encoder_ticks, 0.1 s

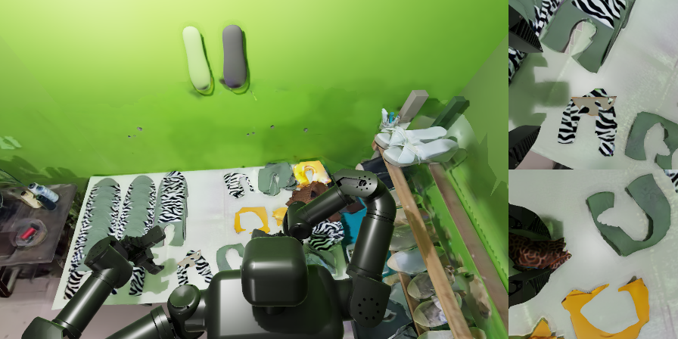R joints -118 -23 132 -137 -120 30 -34, 252 -37 46, 15 20 -97, 96 -28 9, 43. L joints 112 58 100 -141 35 37 -52, 231 418 111, 12 -23 -97, -88 -47 0, 94. Camera -90 49 1233, 54 -3 -84, -6 -100 -1
704,1786,3551,491,688,2390,1658,43,3320,2707,3185,444,2442,2470,1455,94

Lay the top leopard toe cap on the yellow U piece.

700,1783,3551,489,689,2390,1655,29,3320,2707,3185,444,2442,2470,1455,94
